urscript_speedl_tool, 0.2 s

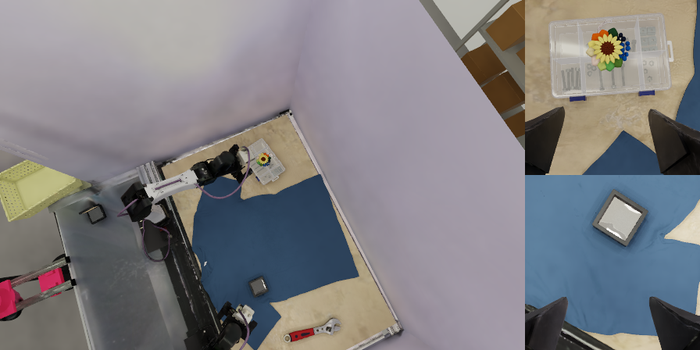R -94 1188 -283, 34 80 50, 83 0 -56, 88. L -80 1174 328, 68 61 40, 50 0 -86, 88. Camera 1313, 0 97 23, 100 0 0

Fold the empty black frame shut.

speedl(in_tool([-0.001, -0.001, -0.001, 0.00, 0.00, 0.00]), a=5) # right
rq_move(0) # right
speedl(in_tool([0.002, 0.001, -0.003, 0.01, 0.01, -0.01]), a=5) # left
rq_move(1) # left
